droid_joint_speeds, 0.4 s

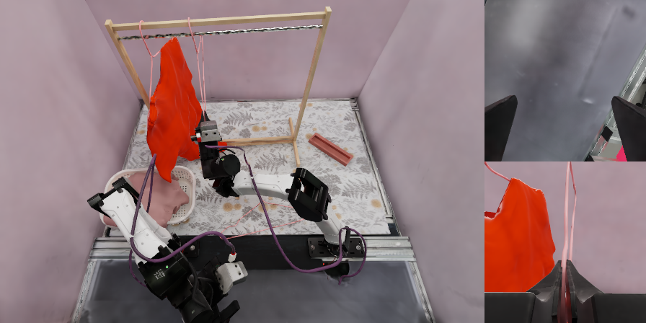R joints 70 122 95 73 50 -37, 319 154 396, 87 15 47, 18 -98 -3, 3. L joints -138 68 64 -59 -23 -75, -179 97 189, -3 -58 -82, -84 -43 34, 93. Camera -190 25 961, 51 2 -86, 0 -100 -2

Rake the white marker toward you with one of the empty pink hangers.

[0.00, -0.01, 0.00, -0.01, -0.01, 0.01, 0.55, 0.00, 0.00, 0.00, 0.00, 0.00, 0.00, 0.00]
